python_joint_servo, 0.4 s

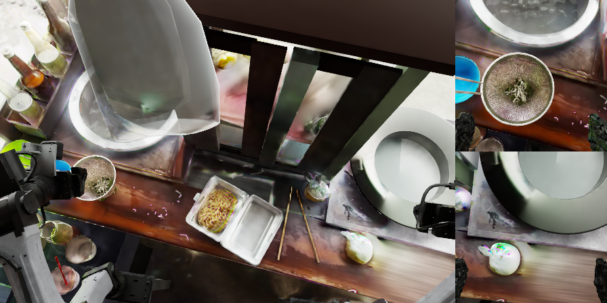R joints -41 90 110 -89 -17 -38, 269 -475 308, 45 0 -89, 0 -100 0, 94. L joints 32 67 85 -75 16 18, 244 408 300, 59 4 -81, 14 -99 5, 83. Camera 53 -15 1065, 37 5 -93, 14 -99 0
right.servo_j([-0.719, 1.564, 1.920, -1.561, -0.296, -0.664])
right.gripper.move(0.094)
left.servo_j([0.554, 1.167, 1.478, -1.305, 0.280, 0.308])
left.gripper.move(0.083)

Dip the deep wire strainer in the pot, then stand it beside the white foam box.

left.servo_j([0.870, 1.094, 1.305, -1.094, 0.604, 0.440])
left.gripper.move(0.068)
